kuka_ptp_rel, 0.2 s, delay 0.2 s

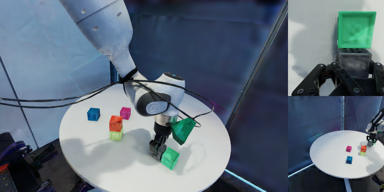R joints -17 45 -8 -105 9 149 -120, 569 -265 32, -2 -1 -100, -100 0 2, 54. Camera 189 -421 509, 73 50 -47, 60 -79 9

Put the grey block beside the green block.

PTP_REL {A1 -0.13, A2 0.01, A3 0.13, A4 0.03, A5 -0.23, A6 -0.01, A7 0.11}
GRIP(21.1)
